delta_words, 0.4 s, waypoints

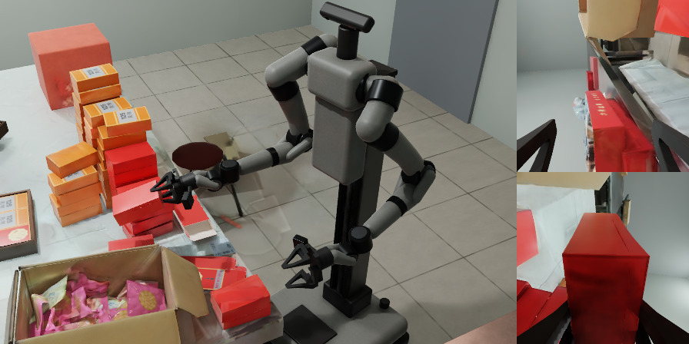R -326 1122 1513, -93 24 -28, -23 -97 -7, 42. L 82 1161 1190, -89 17 -42, 15 99 7, 78. Base. Camera 1369, 0 56 83, 100 0 0

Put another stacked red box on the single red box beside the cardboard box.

R left 14 down 50 near 18 tipaway 1 tipright 2 close 42 L close 1 B500500500
